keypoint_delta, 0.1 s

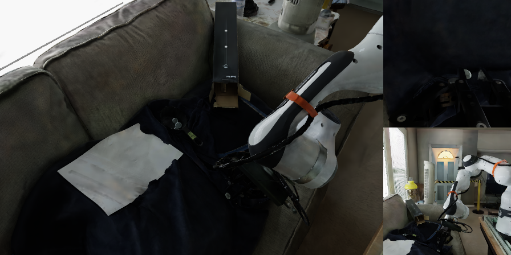R 116 752 437, -50 87 -6, -71 -37 60, 23. Camera 818, 0 74 67, 100 0 0

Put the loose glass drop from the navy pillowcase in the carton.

R494521501502501499496498506
